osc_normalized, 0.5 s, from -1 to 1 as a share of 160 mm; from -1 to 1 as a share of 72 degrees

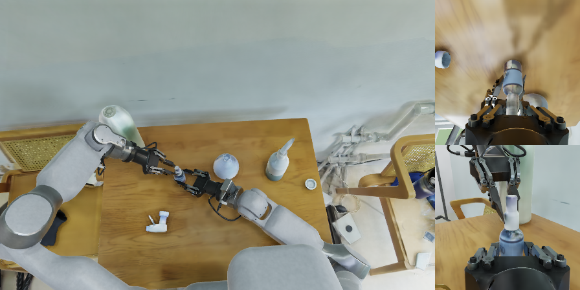R 465 171 36, 48 83 -26, 87 -50 1, 38. L 463 173 88, -15 -72 -68, 98 -21 1, 21. Camera 51 58 1198, 41 -3 -91, -7 -100 0

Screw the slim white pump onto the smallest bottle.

[-0.008, 0.006, 0.000, 0.002, 0.002, 0.001, 1.00, -0.004, 0.011, 0.016, 0.000, -0.001, 0.031, -0.13]
